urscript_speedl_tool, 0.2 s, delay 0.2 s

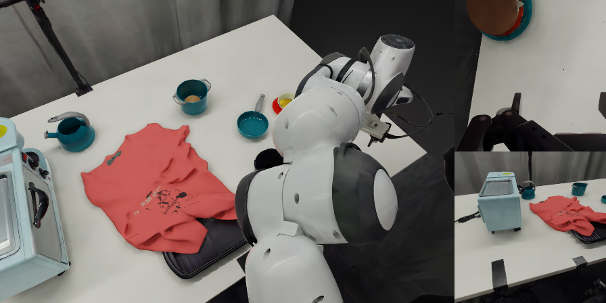R 407 755 503, 11 99 -8, -74 13 66, 84. Camera 871, 0 86 51, 100 0 0

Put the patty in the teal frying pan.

speedl(in_tool([0.019, -0.049, 0.007, 0.02, 0.08, 0.16]), a=5)
rq_move(12)
